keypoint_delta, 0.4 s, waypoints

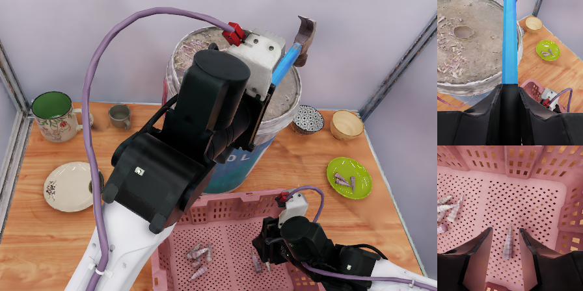R 230 755 275, -35 66 66, 93 16 33, 33. L 116 391 347, 54 28 79, 84 -9 -54, 21. Camera 867, 13 81 57, 99 -16 0

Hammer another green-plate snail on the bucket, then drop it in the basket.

R529455512515516496526511493 L500500500483500511517497489
